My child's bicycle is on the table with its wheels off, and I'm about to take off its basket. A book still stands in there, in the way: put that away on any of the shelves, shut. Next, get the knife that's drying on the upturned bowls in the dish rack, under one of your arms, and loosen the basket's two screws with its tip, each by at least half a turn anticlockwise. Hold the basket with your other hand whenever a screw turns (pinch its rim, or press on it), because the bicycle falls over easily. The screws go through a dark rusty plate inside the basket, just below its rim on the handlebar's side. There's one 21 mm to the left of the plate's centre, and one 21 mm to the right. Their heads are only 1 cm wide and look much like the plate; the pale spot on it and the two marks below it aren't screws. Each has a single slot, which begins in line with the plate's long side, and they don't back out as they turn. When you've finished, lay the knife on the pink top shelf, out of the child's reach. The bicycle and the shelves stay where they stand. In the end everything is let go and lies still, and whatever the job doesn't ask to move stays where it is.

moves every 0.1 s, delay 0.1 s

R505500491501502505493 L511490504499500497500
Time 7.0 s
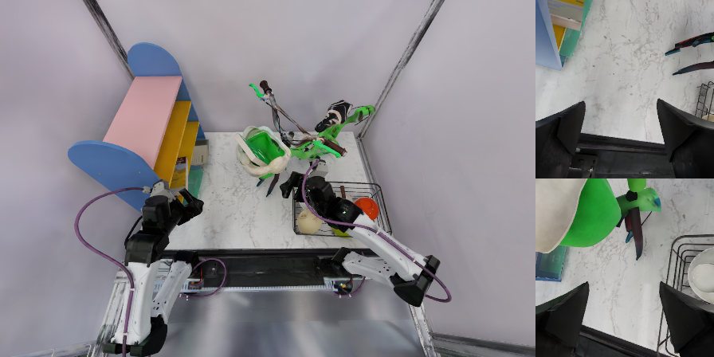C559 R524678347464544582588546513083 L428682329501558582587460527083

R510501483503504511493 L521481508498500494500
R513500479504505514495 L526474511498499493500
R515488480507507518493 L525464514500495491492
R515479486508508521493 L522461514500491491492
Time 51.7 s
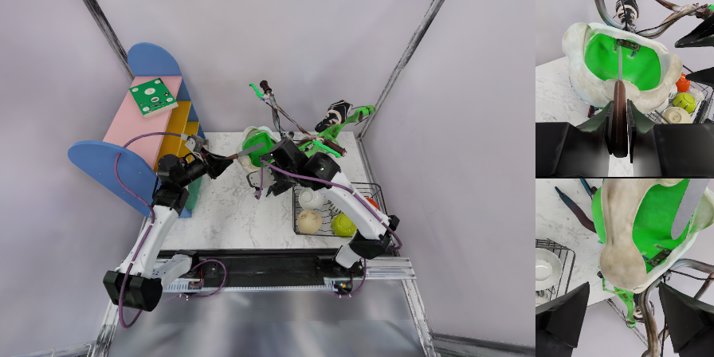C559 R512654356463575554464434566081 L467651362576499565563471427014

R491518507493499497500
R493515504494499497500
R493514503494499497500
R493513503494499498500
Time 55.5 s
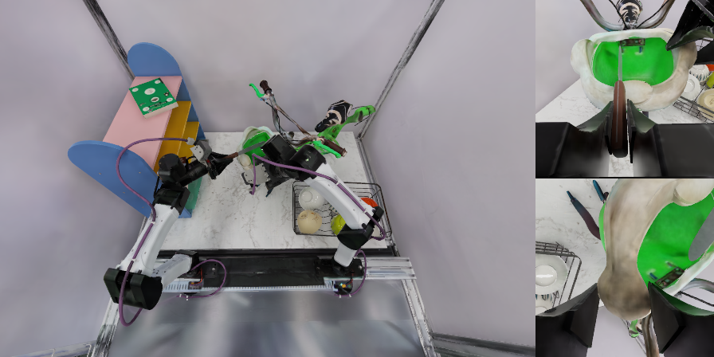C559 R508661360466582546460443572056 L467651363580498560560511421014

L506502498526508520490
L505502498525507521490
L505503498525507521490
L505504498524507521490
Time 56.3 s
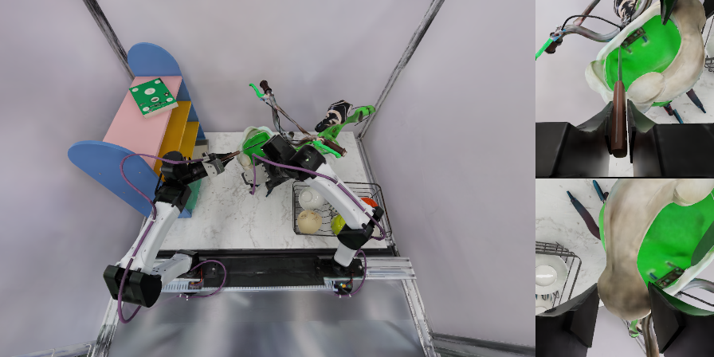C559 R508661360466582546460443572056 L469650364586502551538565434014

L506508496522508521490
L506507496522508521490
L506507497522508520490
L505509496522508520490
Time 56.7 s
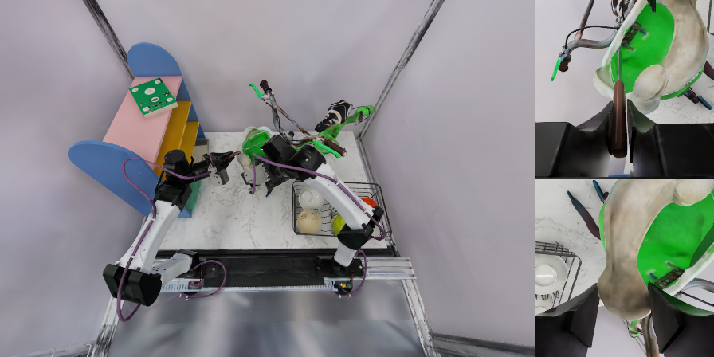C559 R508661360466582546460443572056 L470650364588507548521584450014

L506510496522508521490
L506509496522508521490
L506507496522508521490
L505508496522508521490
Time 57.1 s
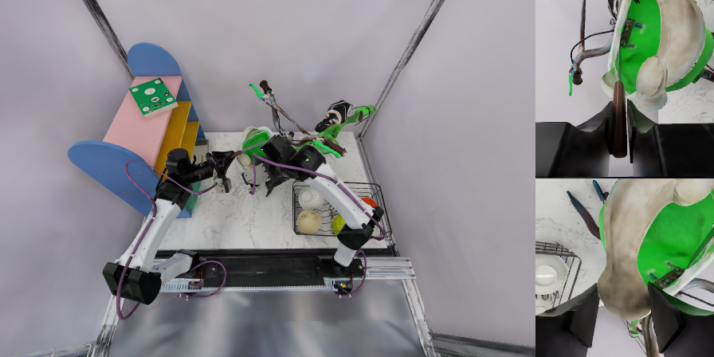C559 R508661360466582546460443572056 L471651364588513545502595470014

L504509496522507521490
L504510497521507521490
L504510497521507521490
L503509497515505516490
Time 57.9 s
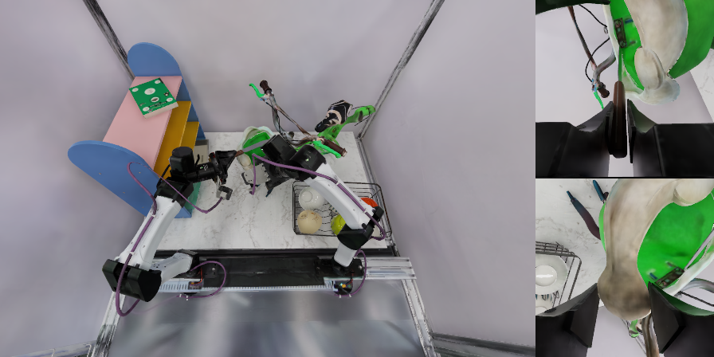C559 R508661360466582546460443572056 L473651365587522544474596504014

L502508496498502502490
L501506497498501501490
L501505497
L501503498
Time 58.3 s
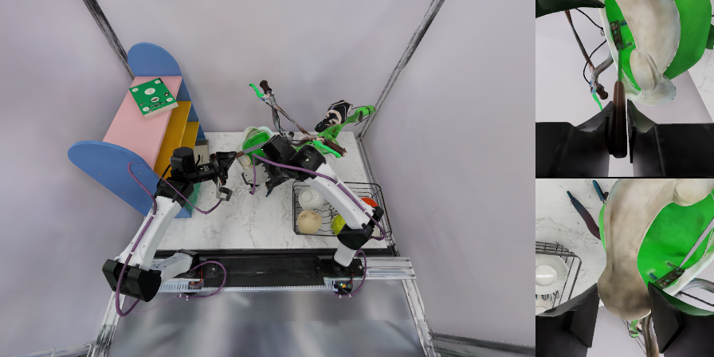C559 R508661360466582546460443572056 L473653364587524543472596504014

L501502498
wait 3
L500499500
L501498502
L501498502
L501498502
L501498502
L501498502
L500498502
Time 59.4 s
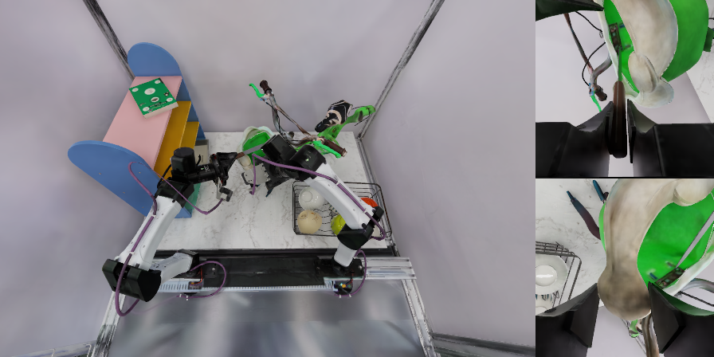C559 R508661360466582546460443572056 L473653364587524542472596504014

L500497501
L500496500
L499496500
L499498500
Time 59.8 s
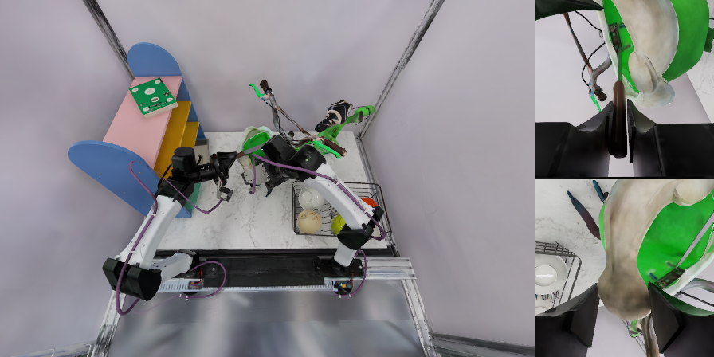C559 R508661360466582546460443572056 L474653364587524542472596504014

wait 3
L500500501
L501499503
L501499503
L500499503
hold
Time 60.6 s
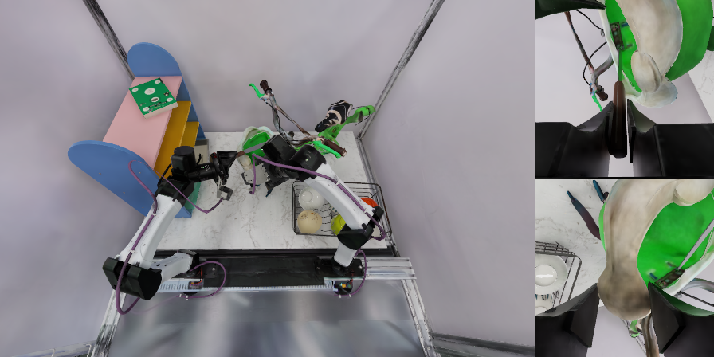C559 R508661360466582546460443572056 L474652365587524542472596504014

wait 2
L501500501
L502500502
L502501502
L501500502
hold
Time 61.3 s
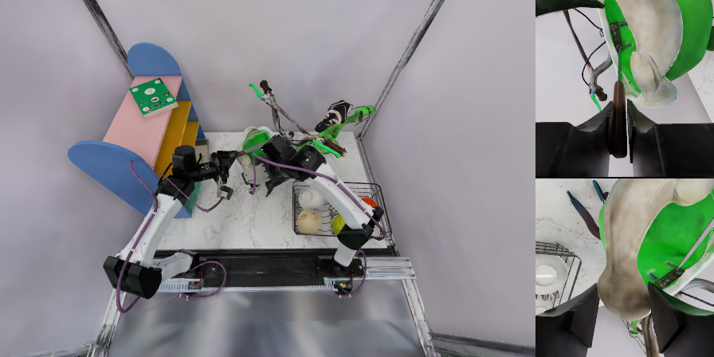C559 R508661360466582546460443572056 L474653365587524542472596503014

hold
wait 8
L500498501
hold
hold
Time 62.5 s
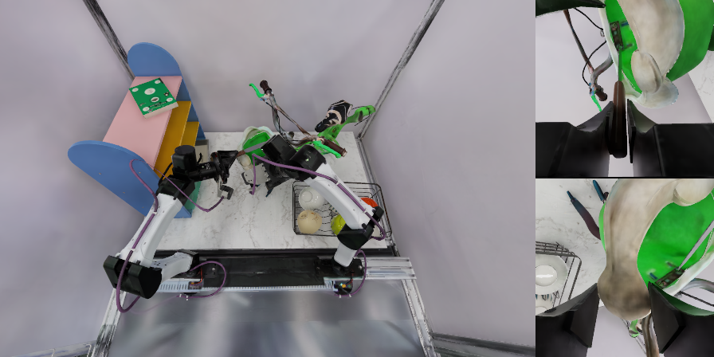C559 R508661360466582546460443572056 L474652365587524542472596504014

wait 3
L501501500
L501502501
hold
hold
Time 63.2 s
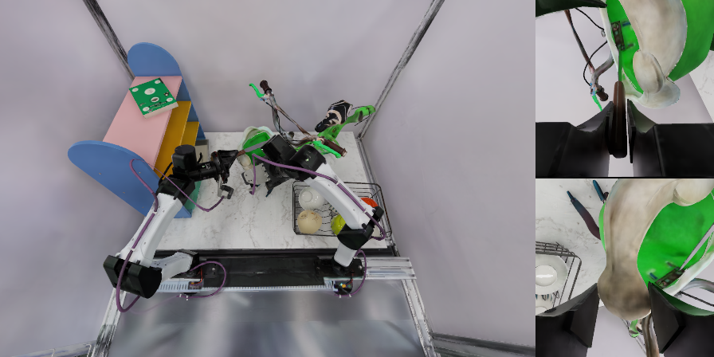C559 R508661360466582546460443572056 L474652366587524542472596504014

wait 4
L500502500499500501490
L500502500
L500502500
hold
hold
hold
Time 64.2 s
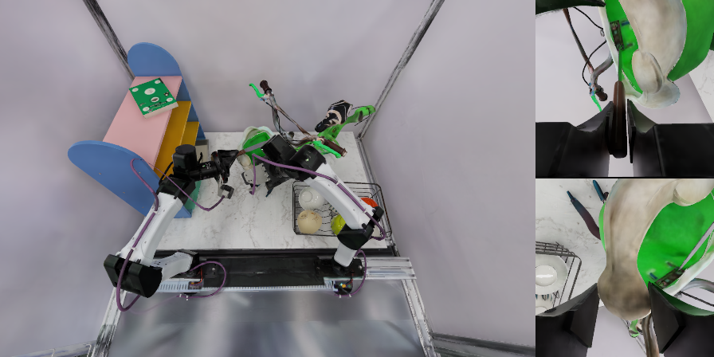C559 R508661360466582546460443572056 L474652366587524543472596504014

hold
hold
hold
L501500500
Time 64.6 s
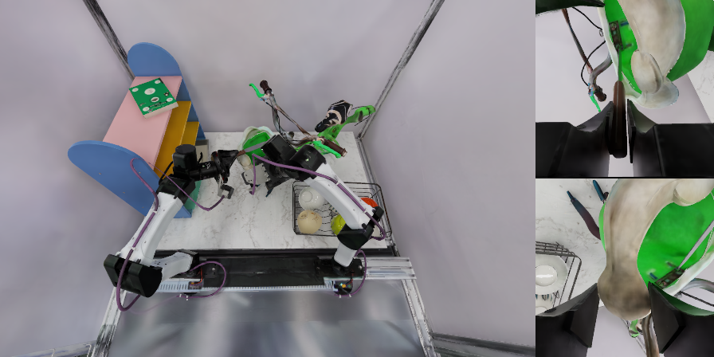C559 R508661360466582546460443572056 L474653366587525542471596503014

L502499500500501500490
L501499501
hold
hold
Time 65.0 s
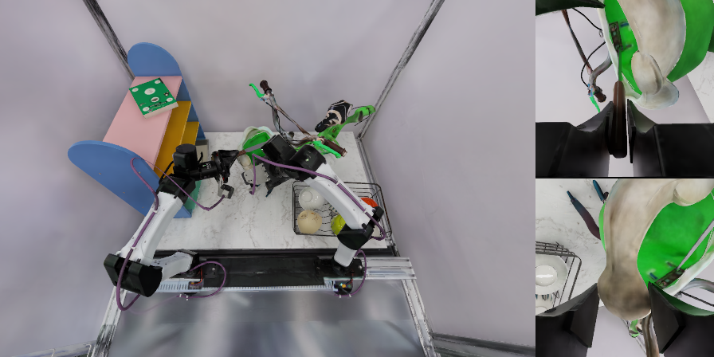C559 R508661360466582546460443572056 L475653366587525542471596502014

hold
hold
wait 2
L501499499
L501498498
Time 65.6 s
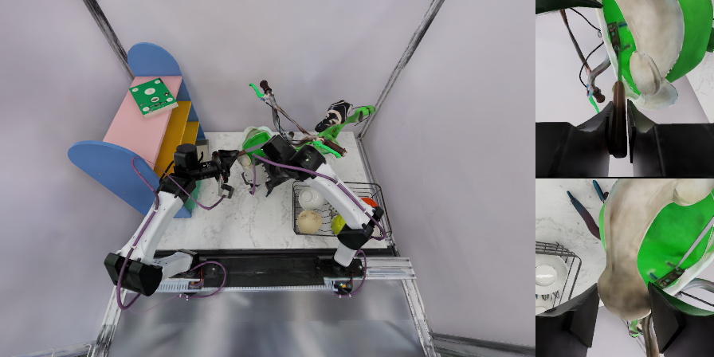C559 R508661360466582546460443572056 L475653366587526542471596502014

L501498498
L499498500
L497497501501499499490
L497497501
L497497501
L497497501
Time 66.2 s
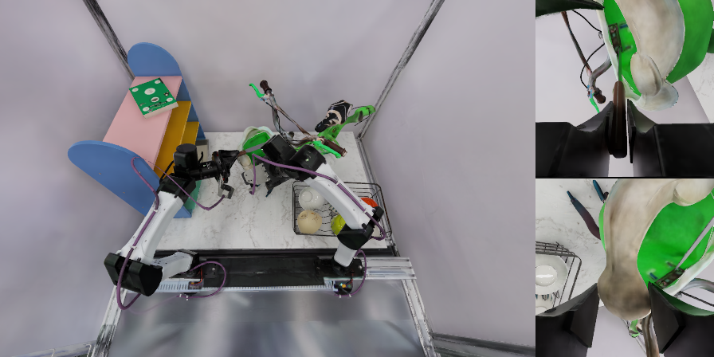C559 R508661360466582546460443572056 L475653366587525541471596502014

L497497501
L497497501
L497497501
L498498501
L499498500
L500498500
hold
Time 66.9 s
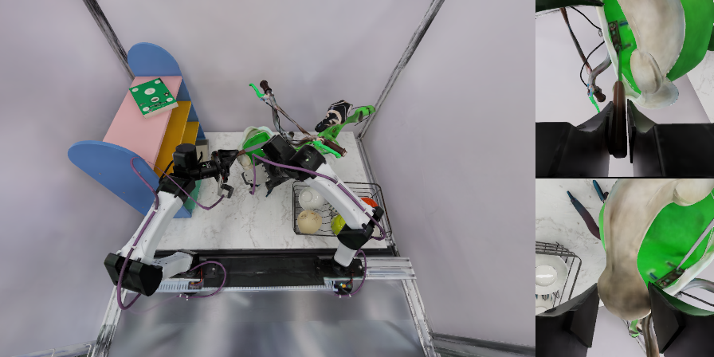C559 R508661360466582546460443572056 L474653366587525542471596502014

hold
hold
hold
hold
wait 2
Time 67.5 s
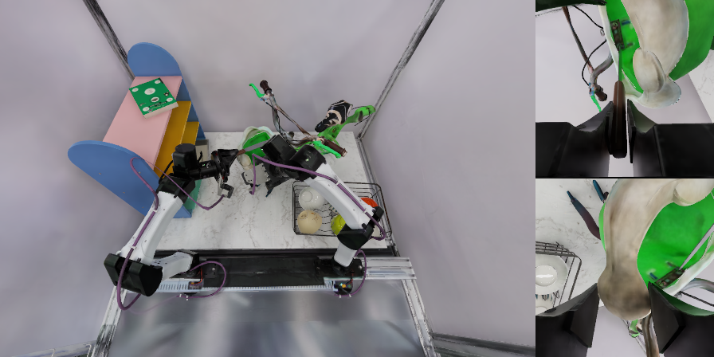C559 R508661360466582546460443572056 L474652366587524542472596503014

hold
L502501498500501500490
L504501497
L503501498
L502501498
L502501498
L502501498
L502501499
L502501499
L501501499
L501500499
hold
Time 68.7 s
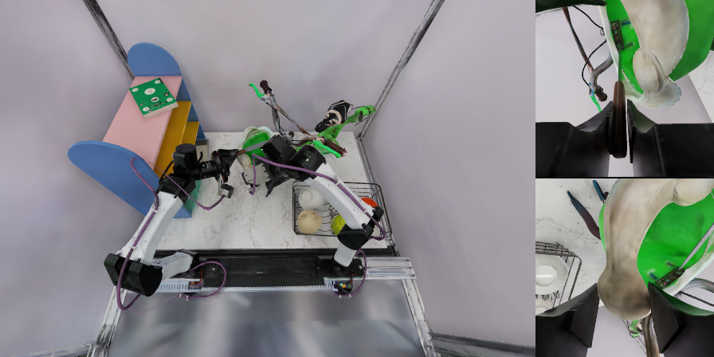C559 R508661360466582546460443572056 L474652366587524542472596503014

hold
L501500500
L502501500500501501490
L501500500
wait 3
L501500502
L501500503
L501500503
L501500503
L501500503
L501500503
L501500502
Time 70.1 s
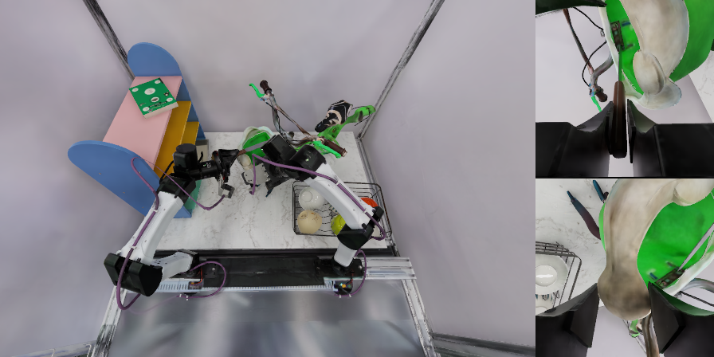C559 R508661360466582546461443572056 L475652366587525542471596503014

hold
hold
hold
hold
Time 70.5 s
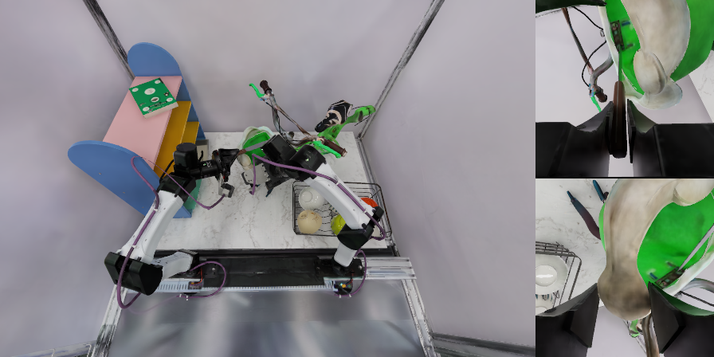C559 R508661360466582546461443572056 L475652367587525542471596503014

L501500501493499495490
L501500501486498490490
L501499501480496486490
L502499501476495483490
L502498501474495481490
L502498501473494481490
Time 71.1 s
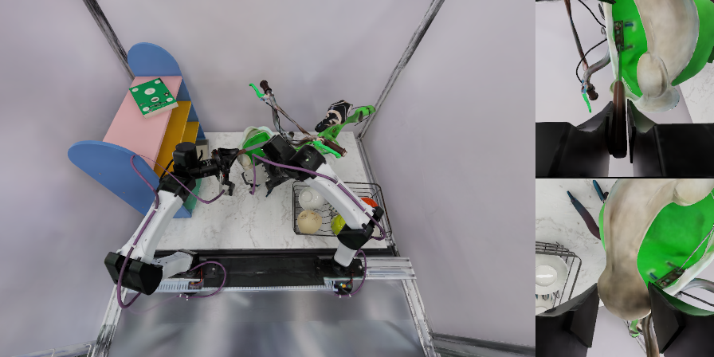C559 R508661360466582546461443572056 L475652367588522542481597488014

L502497501472494481490
L502497501472494481490
L502497501472493480490
L502497501473493480490
